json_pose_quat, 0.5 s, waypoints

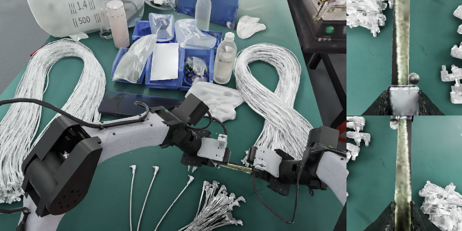R 344 -244 63, 31 54 -78, 95 -20 24, 16. L 370 -122 53, 5 -62 -78, -95 20 -22, 28. Camera 1 -59 716, 61 8 -79, 14 -99 0
{"right": {"position": [0.344, -0.244, 0.063], "rotation": [0.107, -0.709, -0.622, -0.315], "gripper": 0.016}, "left": {"position": [0.370, -0.122, 0.053], "rotation": [0.175, 0.569, -0.754, 0.277], "gripper": 0.028}}

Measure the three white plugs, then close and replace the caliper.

{"right": {"position": [0.345, -0.239, 0.052], "rotation": [0.110, -0.711, -0.622, -0.308], "gripper": 0.000}, "left": {"position": [0.367, -0.135, 0.043], "rotation": [0.187, 0.568, -0.754, 0.274], "gripper": 0.000}}
